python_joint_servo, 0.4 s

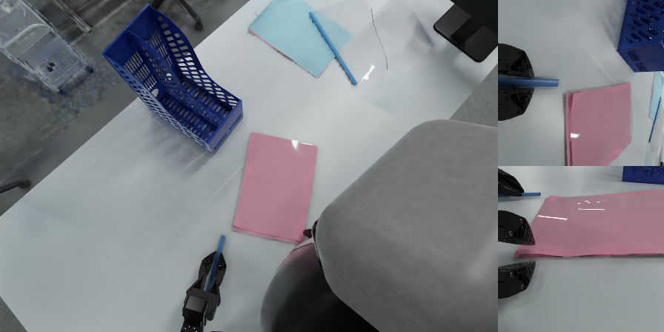R joints 67 -22 10 -133 -70 23 -9, 73 -44 22, 42 57 -70, -41 -57 -71, 21. L joints 62 71 -24 -111 21 -30 19, 125 227 18, 63 -52 -57, -64 -77 0, 12. Camera 158 112 860, 20 -9 -98, -41 -91 0
right.servo_j([1.172, -0.384, 0.183, -2.322, -1.230, 0.403, -0.165])
right.gripper.move(0.021)
left.servo_j([1.083, 1.245, -0.414, -1.939, 0.372, -0.516, 0.331])
left.gripper.move(0.012)

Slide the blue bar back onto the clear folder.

right.servo_j([1.157, -0.380, 0.197, -2.316, -1.231, 0.406, -0.179])
right.gripper.move(0.022)
left.servo_j([1.024, 1.218, -0.417, -1.988, 0.390, -0.429, 0.308])
left.gripper.move(0.000)
